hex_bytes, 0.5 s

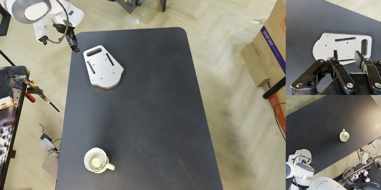R -293 671 587, 2 100 2, -37 -1 93, 37. Camera 907, 0 89 46, 100 0 0

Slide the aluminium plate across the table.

734A2B9B87FF81A75F8ED
